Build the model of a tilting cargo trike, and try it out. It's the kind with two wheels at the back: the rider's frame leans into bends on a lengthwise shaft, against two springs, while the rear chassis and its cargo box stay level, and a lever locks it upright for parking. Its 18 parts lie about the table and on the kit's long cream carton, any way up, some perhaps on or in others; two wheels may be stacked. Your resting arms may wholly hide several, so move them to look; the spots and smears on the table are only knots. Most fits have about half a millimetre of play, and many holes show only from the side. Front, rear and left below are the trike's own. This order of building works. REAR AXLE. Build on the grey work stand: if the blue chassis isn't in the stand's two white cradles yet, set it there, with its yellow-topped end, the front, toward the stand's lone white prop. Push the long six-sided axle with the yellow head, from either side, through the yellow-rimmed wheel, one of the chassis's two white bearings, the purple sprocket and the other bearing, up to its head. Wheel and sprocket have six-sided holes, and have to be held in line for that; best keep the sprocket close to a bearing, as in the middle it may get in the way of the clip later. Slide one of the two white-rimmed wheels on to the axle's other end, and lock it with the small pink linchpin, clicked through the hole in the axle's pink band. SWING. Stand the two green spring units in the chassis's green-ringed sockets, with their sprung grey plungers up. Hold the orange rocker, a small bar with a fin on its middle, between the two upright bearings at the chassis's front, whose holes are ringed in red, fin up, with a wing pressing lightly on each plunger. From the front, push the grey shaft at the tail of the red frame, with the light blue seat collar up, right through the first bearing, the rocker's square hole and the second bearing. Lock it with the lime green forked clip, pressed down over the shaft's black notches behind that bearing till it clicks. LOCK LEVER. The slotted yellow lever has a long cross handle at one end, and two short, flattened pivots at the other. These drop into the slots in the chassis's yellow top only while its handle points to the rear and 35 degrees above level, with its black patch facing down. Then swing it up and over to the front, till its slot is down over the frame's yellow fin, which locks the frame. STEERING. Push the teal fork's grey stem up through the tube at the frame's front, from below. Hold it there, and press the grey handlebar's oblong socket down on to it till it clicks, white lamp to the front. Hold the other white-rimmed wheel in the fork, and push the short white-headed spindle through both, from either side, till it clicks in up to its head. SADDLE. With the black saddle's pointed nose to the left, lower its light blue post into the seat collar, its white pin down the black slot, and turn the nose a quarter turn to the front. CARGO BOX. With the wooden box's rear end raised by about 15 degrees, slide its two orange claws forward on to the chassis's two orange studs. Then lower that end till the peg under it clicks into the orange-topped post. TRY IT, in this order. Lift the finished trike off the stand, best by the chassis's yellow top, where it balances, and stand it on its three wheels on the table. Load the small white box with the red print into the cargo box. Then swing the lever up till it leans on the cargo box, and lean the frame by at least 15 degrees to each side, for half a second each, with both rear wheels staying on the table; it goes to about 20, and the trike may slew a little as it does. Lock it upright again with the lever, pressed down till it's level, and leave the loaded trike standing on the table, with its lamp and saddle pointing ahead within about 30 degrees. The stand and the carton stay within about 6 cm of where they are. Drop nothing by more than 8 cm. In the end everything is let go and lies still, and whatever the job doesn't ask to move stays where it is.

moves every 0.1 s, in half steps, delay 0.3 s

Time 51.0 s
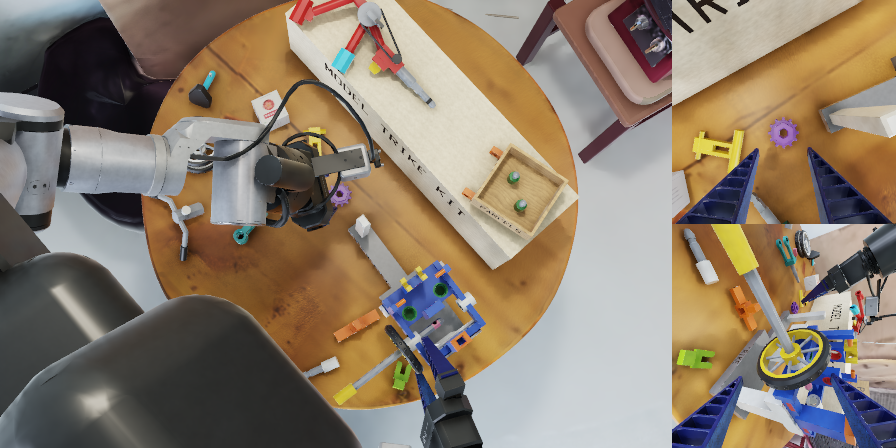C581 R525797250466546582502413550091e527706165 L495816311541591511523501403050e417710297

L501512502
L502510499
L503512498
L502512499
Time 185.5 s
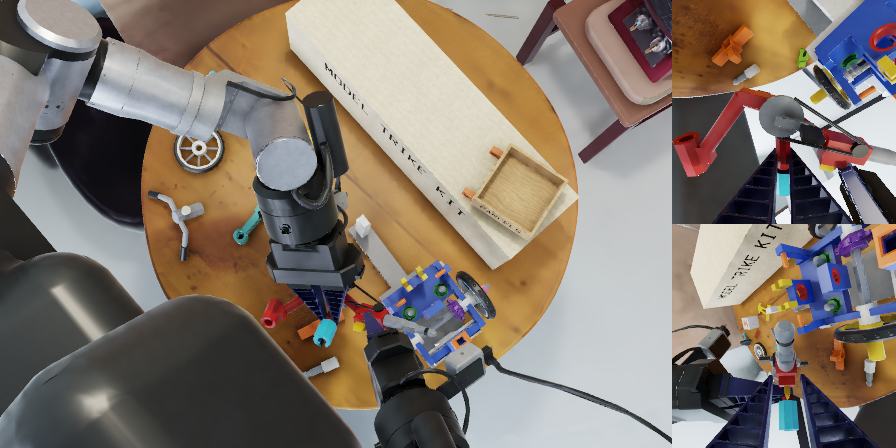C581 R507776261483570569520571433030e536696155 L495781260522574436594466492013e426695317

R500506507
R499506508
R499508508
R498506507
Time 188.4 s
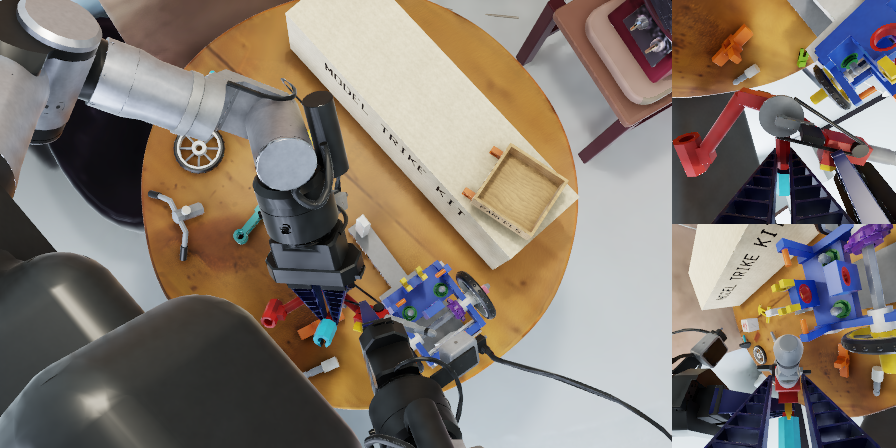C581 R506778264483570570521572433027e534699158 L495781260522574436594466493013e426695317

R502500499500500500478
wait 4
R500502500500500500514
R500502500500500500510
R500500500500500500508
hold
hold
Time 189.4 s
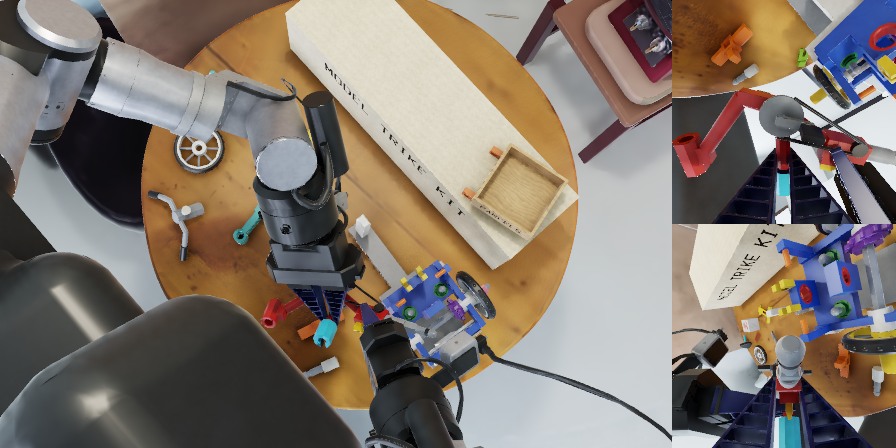C581 R506778264483570570521572433028e534699158 L495781260522574436594466493013e426695317

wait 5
R499500498
hold
R499502498498500501468
R500502500498500501468
R502502499500500500478
R502502499500500500478
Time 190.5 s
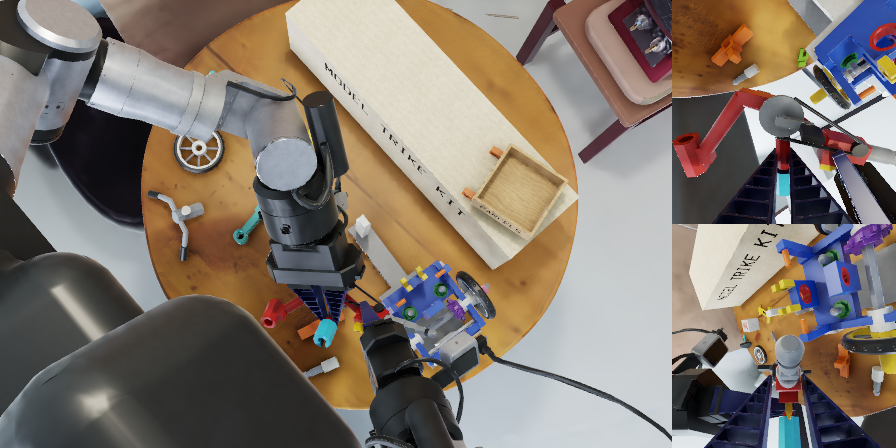C581 R506778264483570570520572433023e534699158 L495781260522574436594466492013e426695317

R502502499499500498478
hold
hold
hold
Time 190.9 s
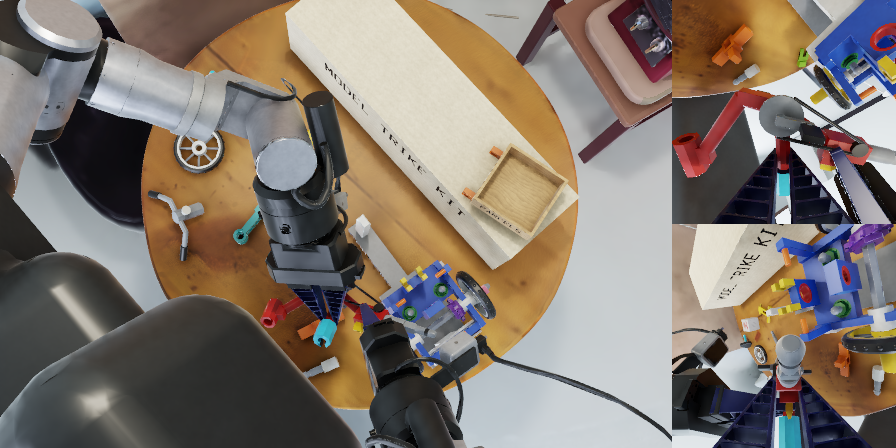C581 R506778264483570570520572433023e535699158 L495781260522574436594466492013e426695317

hold
L500500500500500500514
L500500500500500500509
L500500500500500500507
R500496503
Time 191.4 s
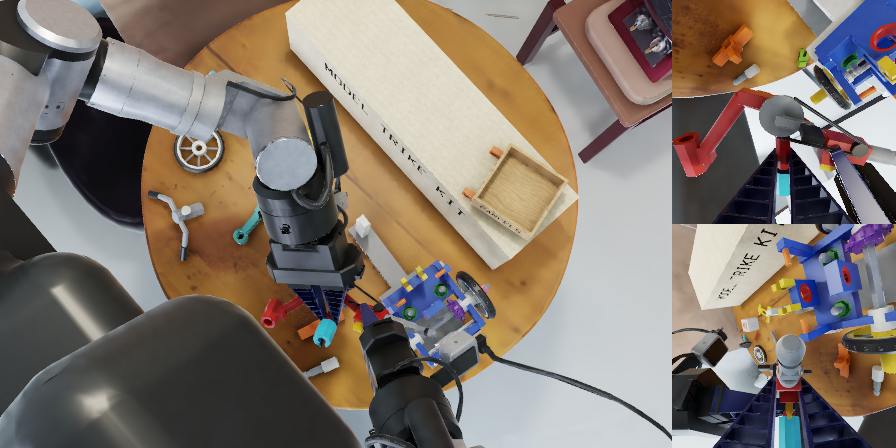C581 R506778264483570569521571433023e534699158 L495781260522574436594466492014e426695317

R500496503
R500496503
L493478520
L487458540
L494470532
L500490507
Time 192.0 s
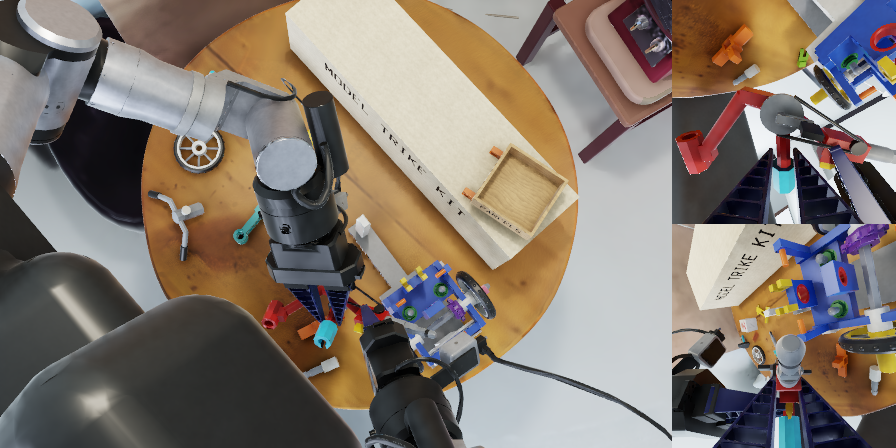C581 R506779264483570569521571433023e534699158 L494780261522574436594466492022e425695317

hold
hold
hold
R499502498498506507490 L500484503499496508500
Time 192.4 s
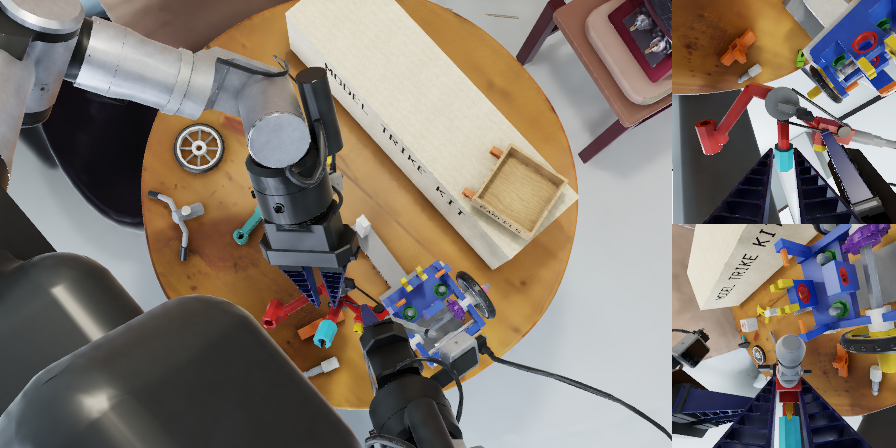C581 R506778264483570569521571433023e534699158 L493776265522574436594466492022e423691320

R498502497494512515490 L502470506496492515500
R496504495490518520490 L508468511496490521500
R496506495488520524490 L509470516495486526500
R494506495488522527490 L513480520496484528500
R498508494486522525490 L512490519494486529500
R495508494486522525490 L512498519494486529500
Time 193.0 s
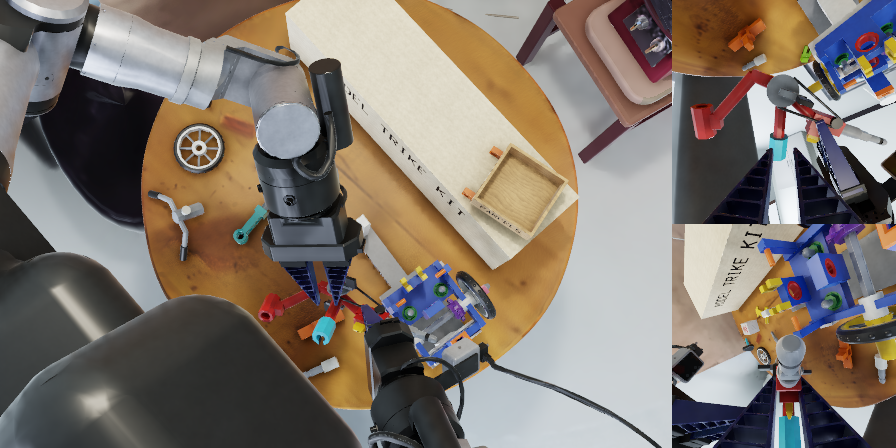C581 R505778264481572567502569427023e534699158 L494770267515574435598481502022e426689322

R495508494486522525490 L513500520494484529500
R495506494486522525490 L513502520494484529500
R497506492486522525490 L513502520494484529500
R495508494488522527490 L513504520494484529500
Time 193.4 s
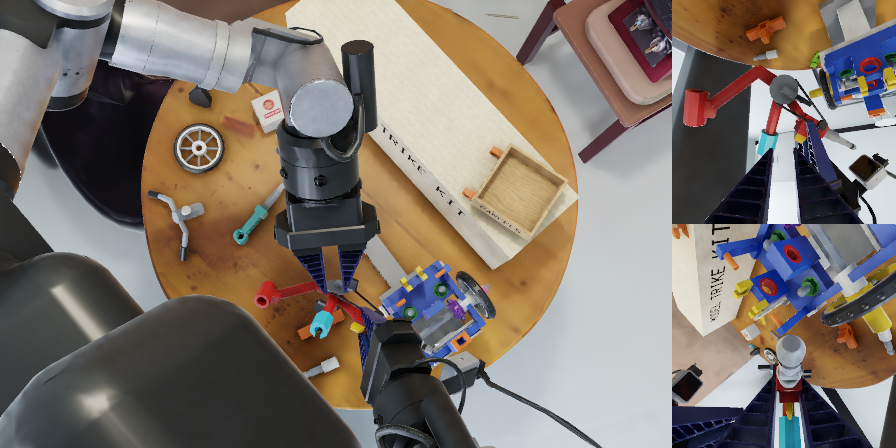C581 R504779263478574564478560423023e533700158 L496768270507574433599503513022e434687322

R495508494488522527490 L510504520494484529500
R495508494488522524490e482510496 L507516502495486524500
R495506494490518520490e481510494 L504524489498490517500
R495506494492514516490 L501524484498494514500
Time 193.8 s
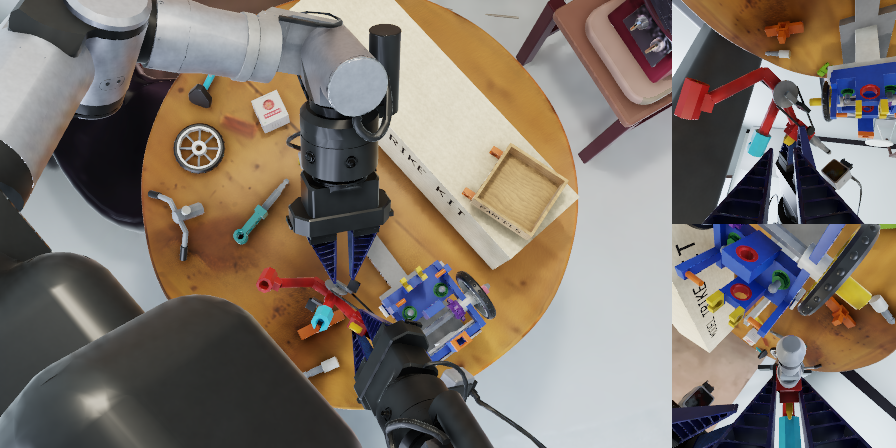C581 R504780262474575561458548423023e532701158 L498768273500571430595522522022e441688320

R498506494489516518490 L502512493499496508500
R494506495486522525490
R494506495486522525490
R494508492488522527490
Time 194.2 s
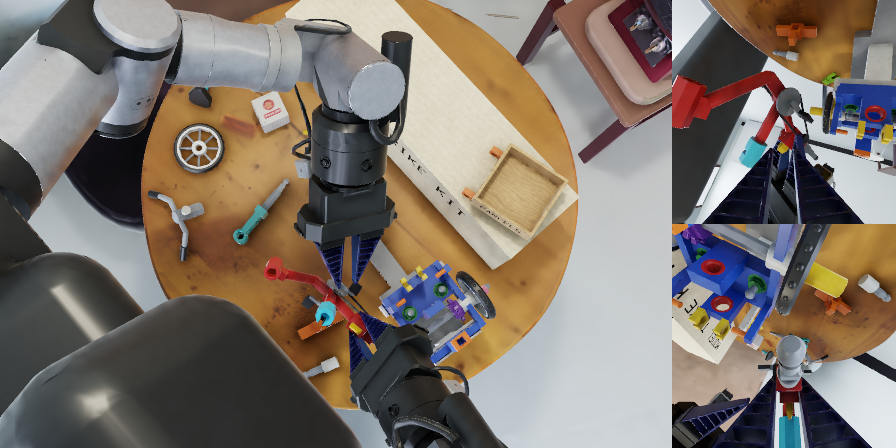C581 R503781261471575559440534428023e529702157 L499772272496569428590534528022e447690316

R495506494488522527490
R495508494486522525490
R494506495486522525490
R494506492488522527490
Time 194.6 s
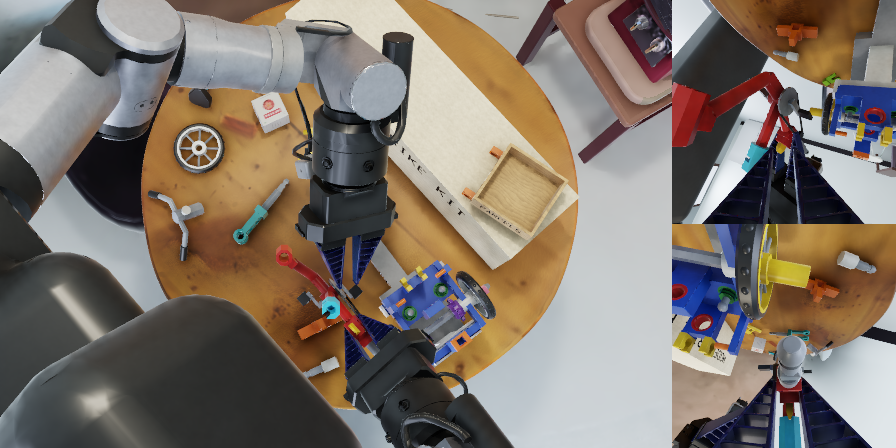C581 R502781260467574558426517435023e527703157 L499772272496569428590535528022e447690316

R494506492488522527490
R494508492486522525490
R492506493486522525490
R492506493488522527490
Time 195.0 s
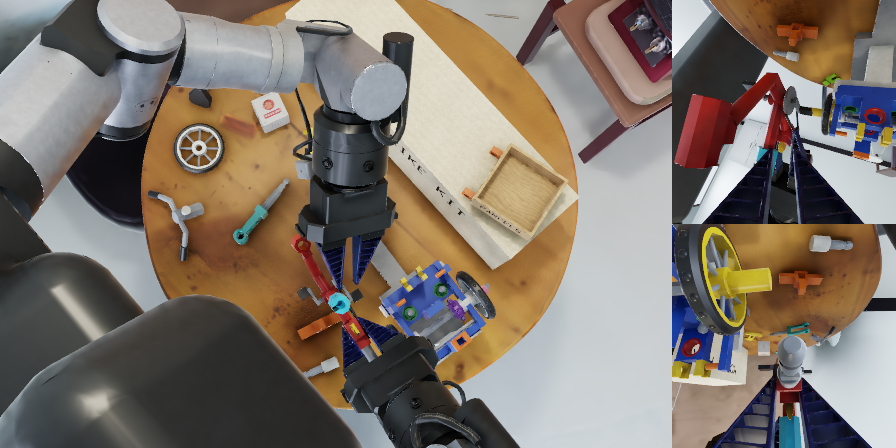C581 R501782259462573557415496448023e526704157 L499772272496569428590535528022e447690316

R492506493488522527490
R492506493486524525490
R495504496492514516490e482508499
R496502498496502505490
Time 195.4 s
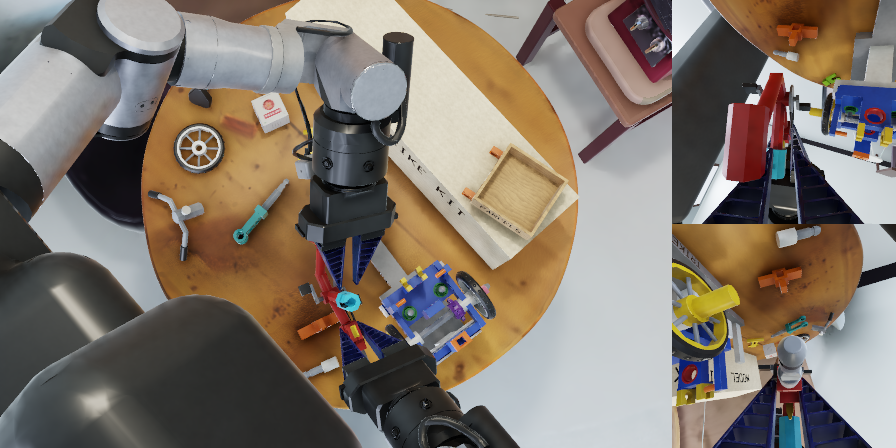C581 R500782259458570558410476464023e523705156 L499772272496569428590535528022e447690316

hold
hold
hold
hold
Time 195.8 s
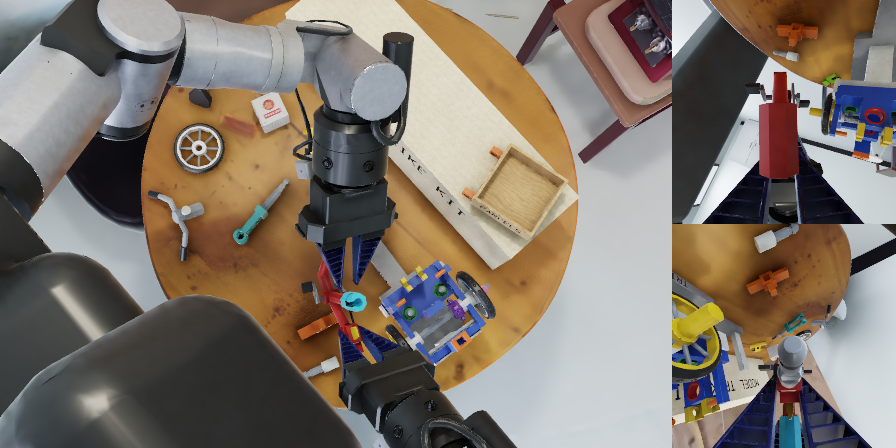C581 R500783258456569558410466473023e521706156 L499772272496569428590535528022e447690316

L498508491
L498514484
L497516482
L498512487
L498510491
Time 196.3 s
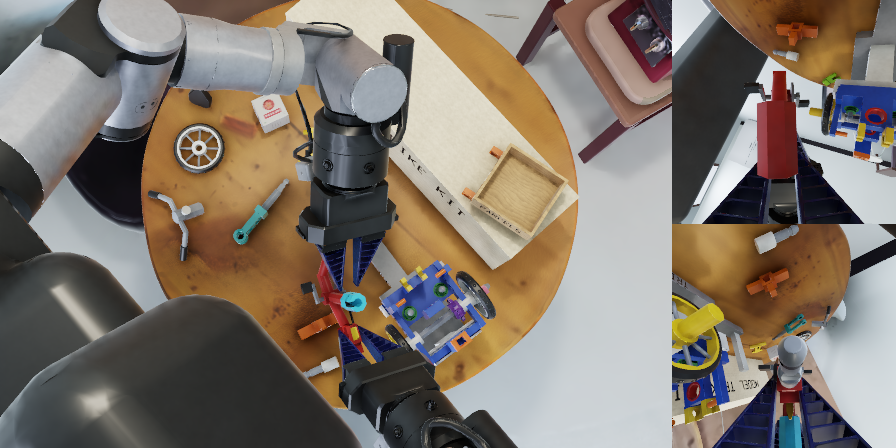C581 R500783258456569557410466472023e521706156 L499773270496569428590535528022e447690315

L497510492
L497510492
L498510491
L500508490
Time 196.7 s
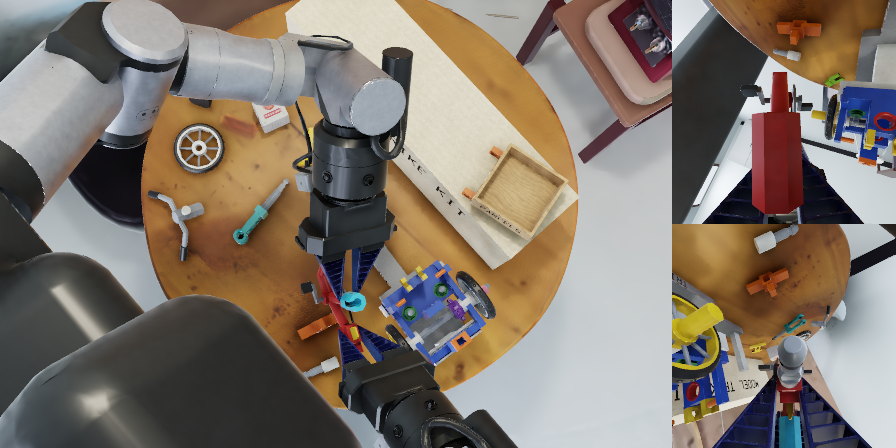C581 R499783258456569557410466472023e521706156 L499775268496569428589535528022e447692314

L498508494
L499506498500500500478
L500504500500500500478
L502500499499500498488
